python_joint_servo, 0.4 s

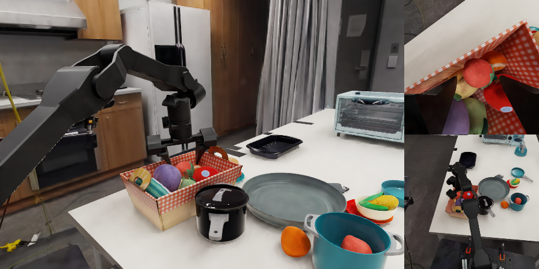R joints 26 147 132 -61 -6 -37, 488 252 94, 16 19 -97, 88 -46 6, 68. Camera 109 -312 367, 60 75 -27, 78 -63 -3
arm.servo_j([0.446, 2.570, 2.297, -1.063, -0.100, -0.639])
arm.gripper.move(0.068)

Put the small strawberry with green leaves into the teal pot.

arm.servo_j([0.452, 2.603, 2.294, -1.027, -0.095, -0.634])
